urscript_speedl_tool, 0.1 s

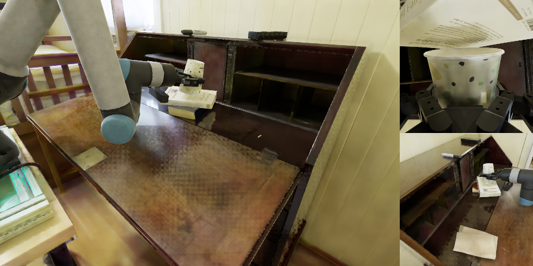R -12 172 752, 76 17 62, -61 -12 78, 74. Camera 294, 1 47 88, 100 -2 0

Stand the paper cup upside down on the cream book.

speedl(in_tool([-0.009, -0.010, -0.001, 0.01, 0.03, 0.10]), a=5)
rq_move(1)
